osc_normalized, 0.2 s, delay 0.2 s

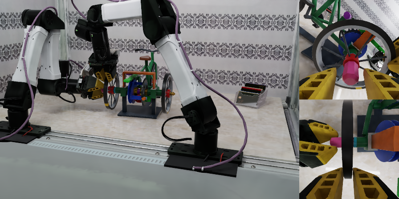R 228 92 145, 36 3 -93, 8 -100 0, 12. L 278 132 93, 15 -99 -3, -74 -13 66, 39. Camera -865 -412 398, 92 29 -27, 30 -95 1

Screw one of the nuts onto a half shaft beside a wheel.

[0.000, 0.000, 0.000, 0.000, 0.000, 0.000, 1.00, 0.000, 0.000, 0.000, 0.000, 0.000, 0.000, 0.27]
